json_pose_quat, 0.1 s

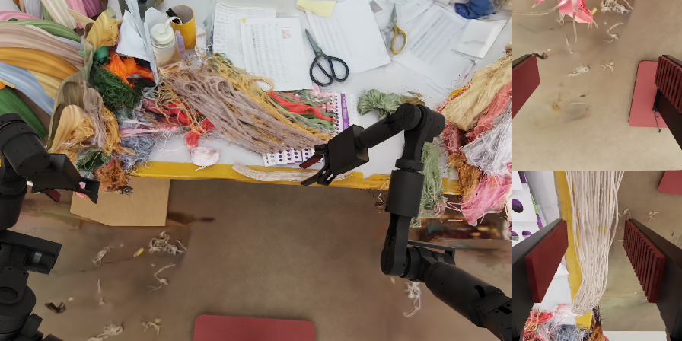R 507 -108 35, -4 50 -87, -100 -9 0, 45. L 369 483 103, -2 2 -100, 4 -100 -2, 86. Camera 28 28 1133, 40 1 -92, 6 -100 2
{"right": {"position": [0.507, -0.108, 0.035], "rotation": [0.176, -0.712, 0.653, 0.191], "gripper": 0.045}, "left": {"position": [0.369, 0.483, 0.103], "rotation": [0.010, -1.000, -0.021, 0.009], "gripper": 0.086}}

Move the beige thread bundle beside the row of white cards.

{"right": {"position": [0.506, -0.105, 0.020], "rotation": [0.176, -0.712, 0.652, 0.190], "gripper": 0.048}, "left": {"position": [0.369, 0.483, 0.102]}}
